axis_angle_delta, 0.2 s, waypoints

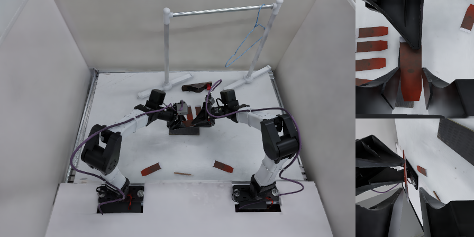R 300 -35 133, 4 92 -39, -1 -39 -92, 26. L 300 17 139, 2 -89 -45, -100 -1 -2, 33. Camera -162 53 978, 50 -1 -87, -1 -100 0

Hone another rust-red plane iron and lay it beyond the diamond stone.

right position: 0.7 0.3 1.0; rotation: 0.71 -0.70 0.11 2.4; gripper: 0.0
left position: 0.0 0.1 0.1; rotation: 0.57 -0.41 0.72 0.3; gripper: 0.0
